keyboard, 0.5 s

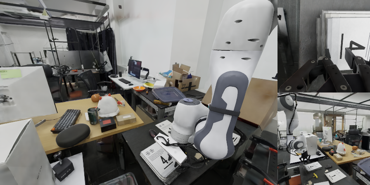R 172 522 397, -5 100 6, -58 -8 81, 35. Camera 615, 0 36 93, 100 0 0

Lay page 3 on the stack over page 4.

-
